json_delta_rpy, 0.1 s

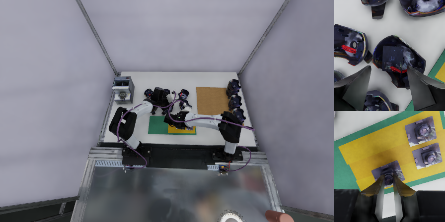R 192 8 69, 54 -13 -83, -35 -93 -8, 14. L 352 108 84, 49 -54 -68, -85 -45 -26, 59. Camera -182 57 966, 47 5 -88, 4 -100 -3

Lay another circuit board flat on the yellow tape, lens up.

{"right": {"position": {"x": 0.5, "y": 0.0, "z": -3.0}, "rotation": {"roll": -0.5, "pitch": 0.1, "yaw": 0.0}, "grip": 0.00}, "left": {"grip": 0.67}}
